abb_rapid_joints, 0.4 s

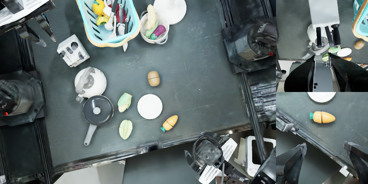R joints 55 24 -7 -30 83 114, -295 -135 129, 41 32 -85, 62 -78 1, 69. L joints 42 -11 19 -20 92 -63, 111 230 230, -36 -11 -92, 28 -96 0, 23. Camera -118 20 727, 5 -2 -100, -22 -97 0
T_ROB_R: MoveAbsJ [55.2,24.5,-6.7,-30.3,83.5,113.7], vmax, fine, tool0;
T_ROB_R: g_MoveTo 68.9;
T_ROB_L: MoveAbsJ [42.4,-11.5,18.8,-20.2,91.7,-63.5], vmax, fine, tool0;
T_ROB_L: g_MoveTo 22.7;

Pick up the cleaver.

T_ROB_L: MoveAbsJ [41.0,-11.4,24.3,-20.7,85.9,-64.1], vmax, fine, tool0;
T_ROB_L: g_MoveTo 22.3;
